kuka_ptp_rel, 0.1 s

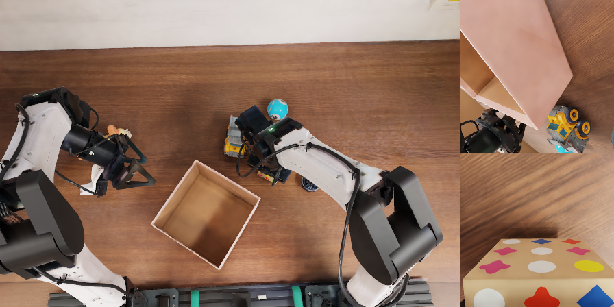R joints 32 110 74 -51 11 61, 318 -91 47, 15 -13 -98, -50 -86 4, 55. L joints 13 112 86 -89 38 -104, 291 212 136, -18 -68 -71, 74 38 -56, 93. Camera 68 27 788, 37 -1 -93, -4 -100 0

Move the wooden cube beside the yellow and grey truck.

R: PTP_REL {A1 0.21, A2 0.26, A3 -0.82, A4 0.78, A5 0.23, A6 0.75}
R: GRIP(13.9)
